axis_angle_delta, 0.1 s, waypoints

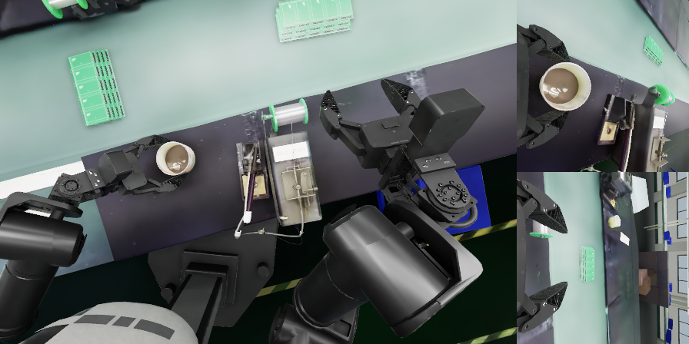R 490 -332 252, 79 24 -57, 28 -96 0, 92. L 330 28 47, 35 -60 -72, -86 -51 1, 82. Camera 327 -180 707, -2 0 -100, 10 -100 -1

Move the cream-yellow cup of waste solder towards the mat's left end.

left position: 1.7 -2.2 0.4; rotation: -0.65 -0.49 -0.58 1.2; gripper: 7.3
